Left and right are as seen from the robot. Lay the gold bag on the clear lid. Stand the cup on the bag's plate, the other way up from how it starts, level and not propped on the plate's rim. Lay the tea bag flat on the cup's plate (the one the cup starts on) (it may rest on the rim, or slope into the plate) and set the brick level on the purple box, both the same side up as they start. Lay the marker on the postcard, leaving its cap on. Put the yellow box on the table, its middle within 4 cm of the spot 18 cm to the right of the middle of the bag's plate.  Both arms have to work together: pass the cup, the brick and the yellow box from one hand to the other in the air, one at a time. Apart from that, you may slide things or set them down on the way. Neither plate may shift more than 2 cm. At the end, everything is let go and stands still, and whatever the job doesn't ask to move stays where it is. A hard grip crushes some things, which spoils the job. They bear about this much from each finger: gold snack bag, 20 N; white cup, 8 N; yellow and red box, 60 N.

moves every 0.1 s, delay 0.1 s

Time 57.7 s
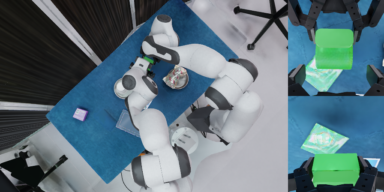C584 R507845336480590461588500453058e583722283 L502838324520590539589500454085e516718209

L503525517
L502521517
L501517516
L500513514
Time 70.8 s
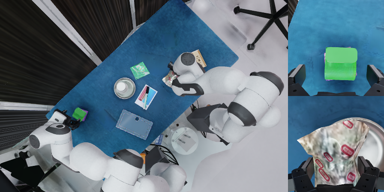C584 R547858319495600498578502437062e601710267 L398843256523590537585499448085e480727196

R462476453502472499500 L502498500
R457485447502467499500 L502498500
R455492446503463499500 L502498500
R455497448503462498500 L502498500
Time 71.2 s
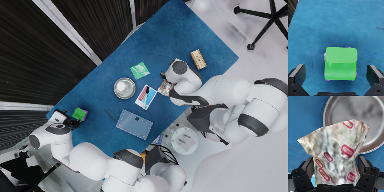C584 R534852302495600497593503464062e606708260 L398843256523590537585499448085e480727196

R454499452502461498500 L502498500
R451500454502461498500 L502498500
R449503456502461498500 L502498500
R447507456502462498500 L502498500
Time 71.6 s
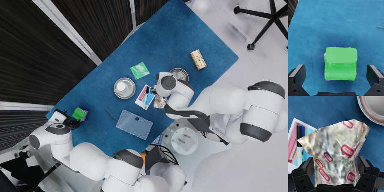C584 R522849285496600496600504503062e603708257 L398843256523590537585499448085e480727196

R445511456502462498500 L502498500
R444514455501461498500 L502498500
R443516455501461498500 L501498499
R443518455501461498500 L501498499
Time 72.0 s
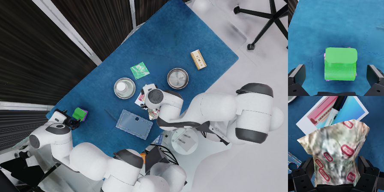C584 R508849269498600496591504542062e595710256 L398842257524590537585499448085e480727196

R442519454501462498500
R443522455501463498500
R443524456501464498500
R449525463501469499500
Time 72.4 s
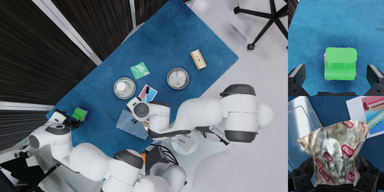C584 R494852253500600495568504573062e584715256 L398842256524590537585499448085e480727195

R454526469501474499500
R465524481501482499500
R473520490501487499500
R481515499502493499500
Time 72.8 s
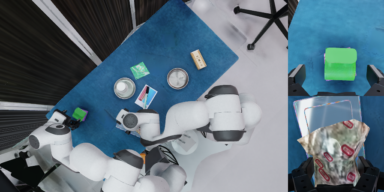C584 R484856243501600494550504586062e575719256 L398842256524590537585499448085e480727195

R486511504502496500500
R490508506
R492508506
R492508506
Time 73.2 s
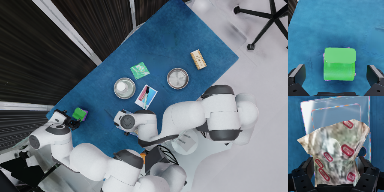C584 R483857242502600494548505588062e573721256 L398842256524590537585499448085e480727195

R492508506
R492507505
R494507504
R496505503
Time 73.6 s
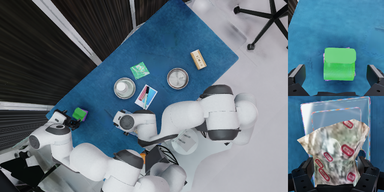C584 R482858243502600496546503589062e571722256 L398842256524590537585499448085e480726195

R498502502
hold
R500498500
R501497500
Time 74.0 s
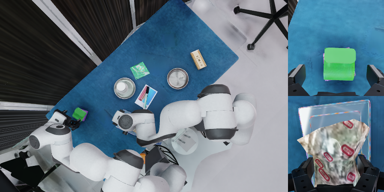C584 R481860244502600496547503588062e570723257 L398842256524590537585499448085e480726195

R502498500
R502498499
R502498499
R502498500
R502498499
R502498499
R502498499
R502499499
R501503499
R500507500
R500512500
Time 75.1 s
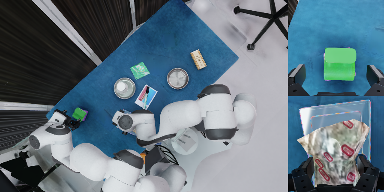C584 R481860244502600496547503588062e570723257 L398842256524590537585499448085e480726195

R498517500
R497520499
R496523499
R496522500
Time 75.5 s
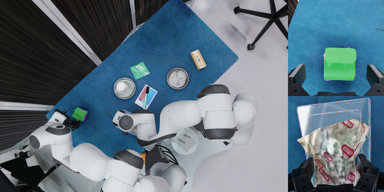C584 R481862243502600496547502588062e569724257 L398842256524590537585499448085e480726195

R495519500
R495515501
R494511501
R494509501500500500516
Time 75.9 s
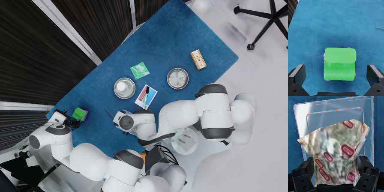C584 R482864243502600496547502588062e568725257 L398842256524590537585499448085e480726195

R494509501500500500516
R494508501500500500515
R494508501
R494504500
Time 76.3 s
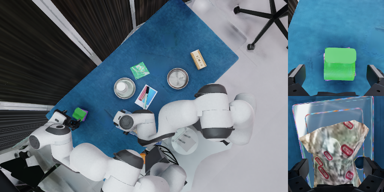C584 R481865244502600496547502588078e567726258 L398842256524590537585499448085e480726195

R495500499
R497489498
R499480498
R502469500499500501500
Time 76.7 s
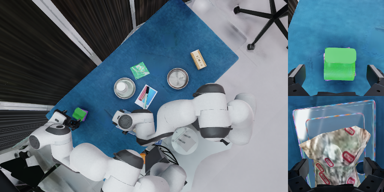C584 R479865244501600496547503588078e567726258 L398842256524590537585499448085e480726195

R507458503498500501500
R516450511495501504500 L503499502500501501500
R524445518491502506500 L506498504500501502500
R535449530486503510507 L518495512498505504500
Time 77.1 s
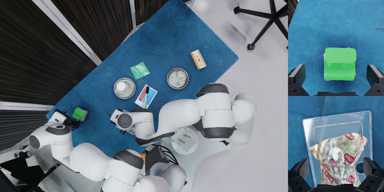C584 R477856246497600493549508587078e572722258 L398842256523590537585500447085e481726196

R542454539484503514507 L531491520497509506500
R547463547482504517506 L550488532495515510500
R550470550482505518500 L563487538493520513500
R550476550482505519500 L573490541491523515500
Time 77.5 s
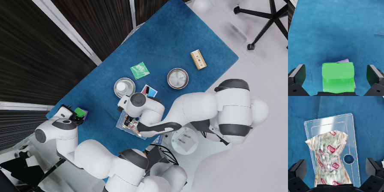C584 R485845259481595474550532580085e586714261 L408841266520592533578505438085e487723197

R547478549482505520500 L578493541489525515500
R545480546480504520500 L577498539488525515500
R542480543478504521500 L575502539488524514500
R539480543476504522500 L571506539488524514500
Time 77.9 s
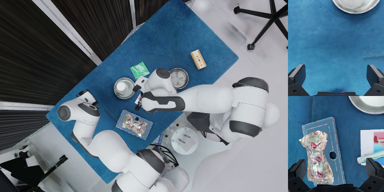C584 R497841276462583458547556568085e595711263 L433840281514597520557509418085e498718200

R536480543475505523500 L568510539488523513500
R532480542474505524500 L562514538489522512500
R528481541474506525500 L556518537489521511500
R522485540473505526500 L542520531491517509500
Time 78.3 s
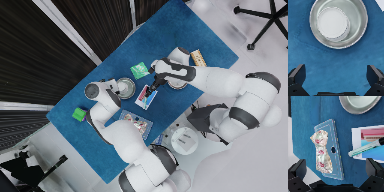C584 R510837291447561442537579549085e599711271 L456842293507599508533505406085e505718204

R516488540473505526500 L530524526492513508500
R506490538472505527500 L513522519493507506500
R500491536472505527500 L501519515495504505500
R493492527474504525500 L493513512496501504500
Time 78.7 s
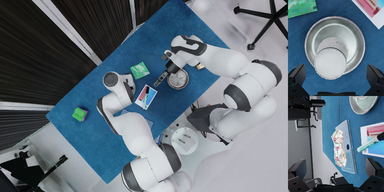C584 R518834301434532432522595523085e599717286 L467847298503600502521501402085e508719207

R488492520477504523500 L489509510497500504500
R483491511483504519500 L489506509498499504500
R480488506489504517500 L489504508498499503500
R482485504494504513500 L490504508498499503500
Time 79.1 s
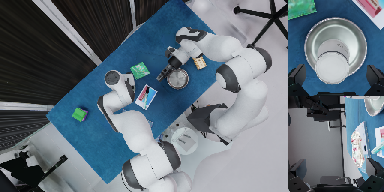C584 R518837305431508428510600502085e597727300 L467848298503600502520501402085e508720209

R484482503498504511500 L490504508498499503500
R486481504499504510500 L491505507498498503500
R488480505500504509500 L494505504
R489481505500504509500 L497504502
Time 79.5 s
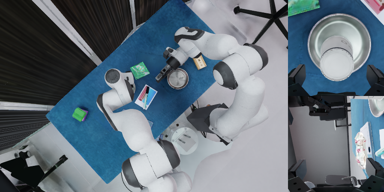C584 R517837305431505428508600500085e595729303 L465849300500600501521501402085e507721210

R489482504500505509500
R492486503500504507500 L500499498
R495490502500503505500 L500497498
R499494501 L501496498
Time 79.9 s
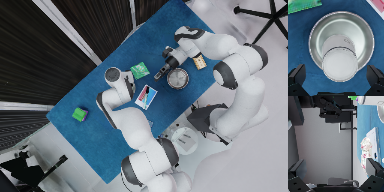C584 R514833306429500430501600500085e596729303 L464850301500600500522500402085e507722212

R501497500 L501497498
R502499499 L501497497
R501500498 L501497497
R501500497 L501497497
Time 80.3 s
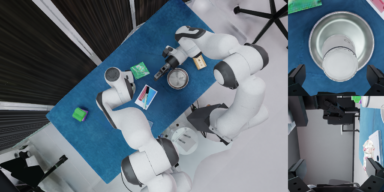C584 R514833307428499430499600500085e596729303 L464850301500600500522500402085e507722212

R501500497 L501497497
R501500498 L501497497
L501497497
L501498497
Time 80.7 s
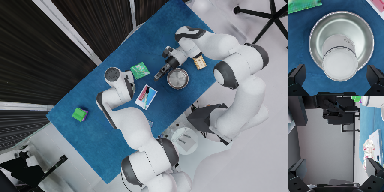C584 R514833306428499430499600499085e596729303 L464850301500600500522500402085e507722212

L501498498
L501500497
L501500498
L501501498
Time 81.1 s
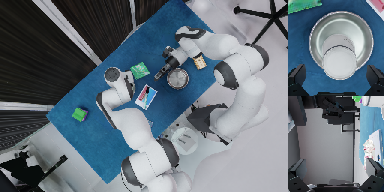C584 R515832306428499430499600500085e596729303 L464849301500600500522500402085e507722211

hold
hold
hold
hold
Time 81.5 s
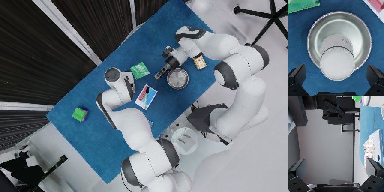C584 R515832306428499430499600500085e596729303 L465849300500600499522499402085e507722211

hold
L500502501
L500503501500498500500
L500508500500495500500
L500512500500493500500
L500517501501492500500
L501522502501492500500
L501525504501494500500
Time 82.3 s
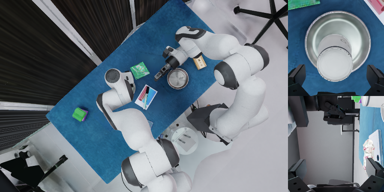C584 R515832306428500431500600500085e596729303 L465851299500600499529500404085e507722211

L500528505500496500500
L500528507
L499527508
L499523508
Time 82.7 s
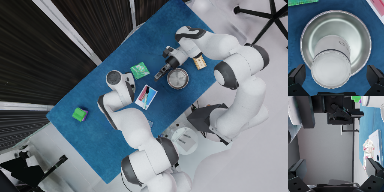C584 R515832306428500431500600500085e596729303 L465856298500600499531499405085e506723213

L498519509
L498515509
L498512509
L498511509
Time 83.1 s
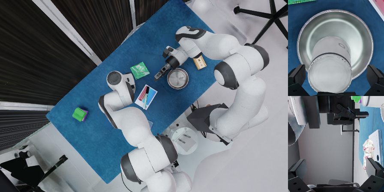C584 R515832306428500431500600500085e596729303 L465858298500600499531499405085e506724214

L498510509
L498510509
L498510509
L498508508
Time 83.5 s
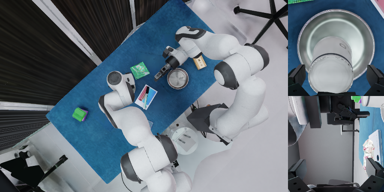C584 R515832306428500431500600500085e596729303 L465860298499600499531499405085e506725215

L499505507
L499501504
L500498502
L501497500
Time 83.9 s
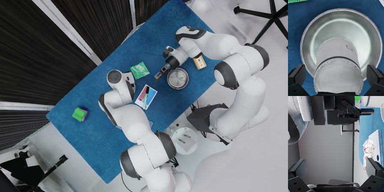C584 R515832306428500431500600500085e596729303 L464862300499600499532500405085e505727217

L502497498
L502497497
L502498497
L502498497
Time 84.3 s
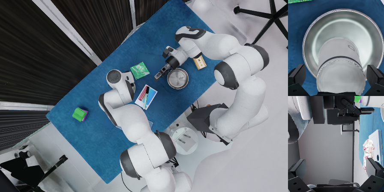C584 R515832306428500430500600500085e596729303 L465862301500600500532500405085e505727217

L502498497
L502498497
L502498497
L503497496
L504496495
L504496495
L503496495
L503496495500501499477
L502496496500501499477
L502496496500501499479
L501497497500501500494
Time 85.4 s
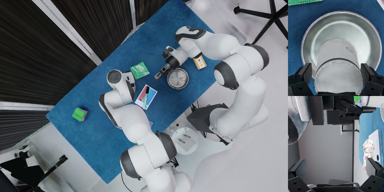C584 R515832306428500430500600500085e596729303 L465861300500600499532499405062e505726217

L500498498
hold
hold
hold
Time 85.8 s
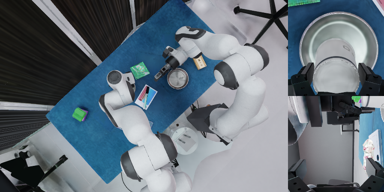C584 R515832306428500430500600500085e596729303 L466860299500600499531499405062e506725216

L499502501
L499501501
L499501501
L499501501
L499501501
L499501501
L499501501
L499501501
L499501501
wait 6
L500499501
L500497501
L499491501
L499485501
L500473500501499499500
L502462499502499498500
L506453497506497493500
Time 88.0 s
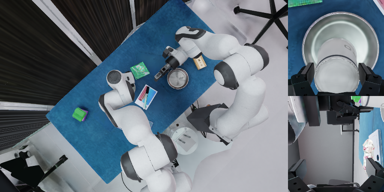C584 R515833306428500430500600500085e596729303 L465857300500600501532500405062e506724214

L511448496510496488500
L516453493515493481500
L520460488518492477500
L523470485520491474500
